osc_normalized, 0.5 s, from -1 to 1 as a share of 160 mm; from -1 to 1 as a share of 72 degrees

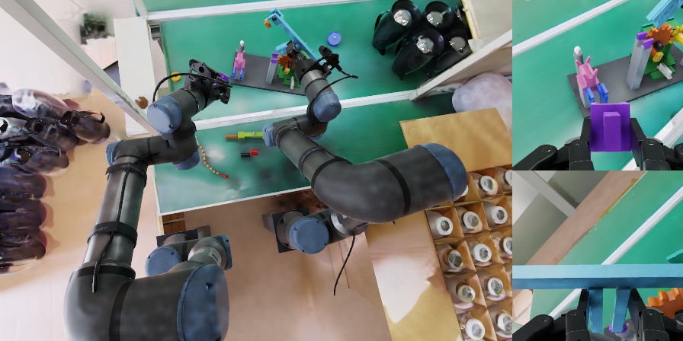R 646 -306 255, 93 5 -37, -23 -71 -67, 37. L 548 -35 261, 58 -49 -65, -64 -76 0, 34. Camera 140 -14 994, 13 -11 -99, -18 -98 8

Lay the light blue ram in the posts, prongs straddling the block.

[-0.015, -0.036, -0.042, -0.003, 0.007, -0.007, 1.00, 0.000, 0.000, 0.000, 0.000, 0.000, 0.000, 1.00]
